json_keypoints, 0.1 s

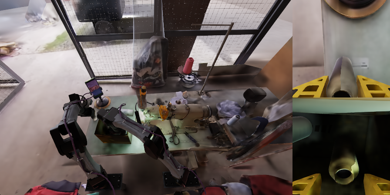R 260 137 473, 13 -1 -99, -4 -100 0, 44. L 431 397 440, 40 0 -92, 0 -100 0, 28. Camera -59 -34 1196, 64 -1 -77, -3 -100 -2
{"right": {"points": [244.4, 137.9, 592.4, 261.7, 169.1, 473.4, 259.1, 105.3, 473.5]}, "left": {"points": [383.1, 397.7, 549.6, 431.1, 373.0, 439.8, 431.2, 421.1, 439.6]}}

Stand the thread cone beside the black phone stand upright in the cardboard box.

{"right": {"points": [231.0, 122.7, 647.0, 256.7, 163.7, 532.7, 254.2, 100.6, 527.1]}, "left": {"points": [382.5, 396.4, 565.7, 430.6, 385.8, 455.8, 430.6, 405.8, 455.8]}}
